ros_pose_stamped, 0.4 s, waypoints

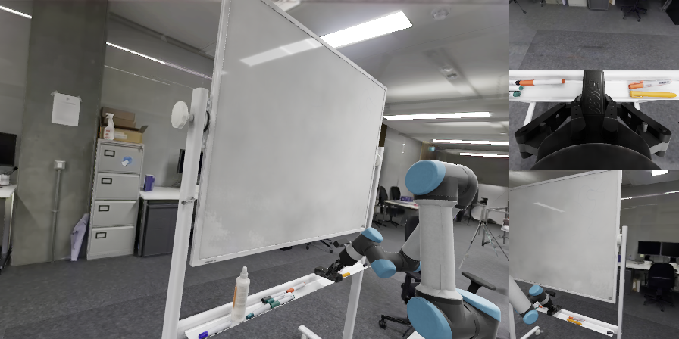R 505 -8 68, 55 3 -83, 5 -100 0, 42. Camera -119 1051 568, 78 -63 -6, -61 -78 15
pose: {position: {x: 0.5048, y: -0.0085, z: 0.0681}, orientation: {x: -0.957, y: -0.024, z: -0.287, w: 0.008}}
gripper: {position: 0.0417}

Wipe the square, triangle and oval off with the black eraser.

pose: {position: {x: 0.5128, y: -0.0065, z: 0.0266}, orientation: {x: -0.960, y: -0.024, z: -0.279, w: 0.008}}
gripper: {position: 0.0016}
